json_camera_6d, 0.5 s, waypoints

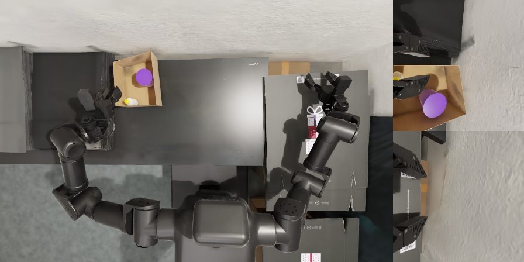R 584 -276 1042, -3 -77 64, 100 -7 -3, 85. L -379 -183 961, -3 -67 74, 100 -9 -4, 42. Camera 1149, -3 8 -100
{"right": {"position": [0.584, -0.276, 1.042], "rotation": [-0.069, -0.637, -0.768, 0.997, -0.067, -0.033], "gripper": 0.085}, "left": {"position": [-0.379, -0.183, 0.961], "rotation": [-0.089, -0.737, -0.670, 0.996, -0.087, -0.036], "gripper": 0.042}}

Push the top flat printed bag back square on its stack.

{"right": {"position": [0.598, -0.290, 1.046], "rotation": [-0.066, -0.642, -0.764, 0.998, -0.058, -0.037], "gripper": 0.080}, "left": {"position": [-0.378, -0.183, 0.962], "rotation": [-0.088, -0.738, -0.669, 0.996, -0.086, -0.035], "gripper": 0.040}}
